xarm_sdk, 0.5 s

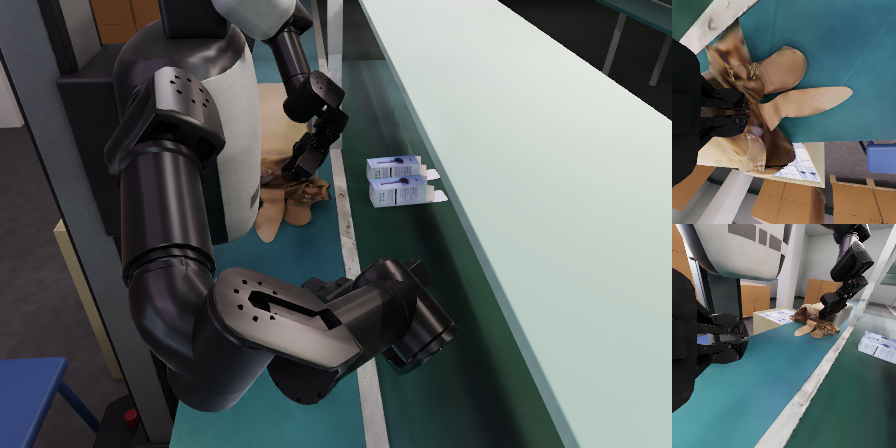R 175 -121 170, -42 78 -47, 39 -31 -87, 3. L 127 430 92, -51 36 -78, -78 19 60, 2. Camera 181 -809 818, 6 81 -58, 100 -7 0
right.set_servo_cartesian([175.1, -121.5, 169.6, -118.5, -10.0, 33.8])
right.set_gripper_position(32)
left.set_servo_cartesian([127.2, 429.6, 92.2, 142.6, 10.7, -111.7])
left.set_gripper_position(23)

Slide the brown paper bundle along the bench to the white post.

right.set_servo_cartesian([175.2, -121.3, 169.5, -118.5, -10.0, 33.8])
right.set_gripper_position(31)
left.set_servo_cartesian([114.0, 423.6, 81.6, 141.8, 13.4, -110.0])
left.set_gripper_position(34)
